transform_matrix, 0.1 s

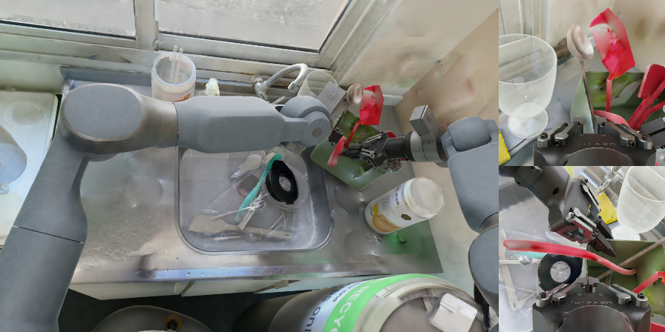R 626 -255 122, 13 50 -85, 96 -27 -1, 4. L 682 -214 117, 54 -45 -71, -45 -87 21, 17. Camera 128 53 834, 46 -10 -88, 26 -94 24
right matrix: 0.234 0.963 0.133 0.626 0.820 -0.269 0.505 -0.255 0.522 -0.008 -0.853 0.122; gripper: 0.004
left matrix: 0.708 -0.452 0.543 0.682 -0.206 -0.867 -0.453 -0.214 0.676 0.209 -0.707 0.117; gripper: 0.017

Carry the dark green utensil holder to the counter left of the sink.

right matrix: 0.231 0.962 0.145 0.628 0.818 -0.273 0.506 -0.255 0.527 0.002 -0.850 0.125; gripper: 0.000
left matrix: 0.703 -0.451 0.550 0.684 -0.200 -0.867 -0.456 -0.214 0.683 0.211 -0.700 0.122; gripper: 0.000
